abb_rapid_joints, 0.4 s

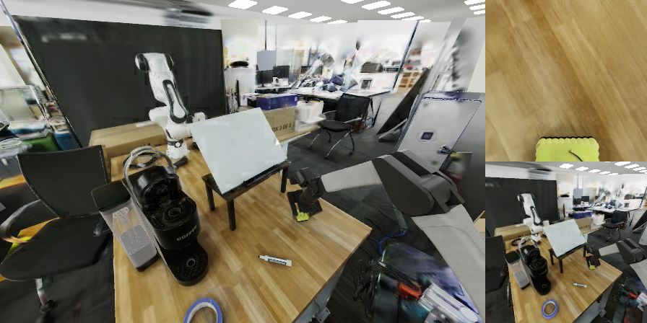R joints -25 142 99 -19 7 13, 466 -233 19, 35 -31 -88, -65 -76 1, 74. Camera 294 329 613, 60 -63 -49, -74 -67 -4
MoveAbsJ [-25.2,142.4,98.5,-19.1,7.4,13.1], vmax, fine, tool0;
g_MoveTo 73.9;

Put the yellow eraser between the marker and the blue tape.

MoveAbsJ [-25.4,143.1,98.8,-17.7,7.3,12.7], vmax, fine, tool0;
